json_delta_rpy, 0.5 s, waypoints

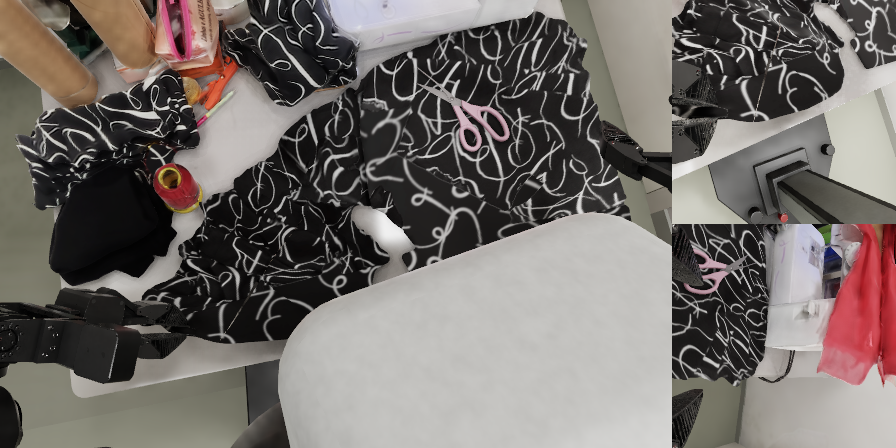R 376 -344 188, 78 21 -59, 26 -96 1, 92. L 147 261 123, -7 -48 -87, -96 26 -7, 9. Camera 145 56 824, 17 -1 -98, -8 -100 0

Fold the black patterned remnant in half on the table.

{"left": {"position": {"x": -27.1, "y": -6.9, "z": 86.1}, "rotation": {"roll": 2.8, "pitch": 7.6, "yaw": 5.1}, "grip": 0.00}}
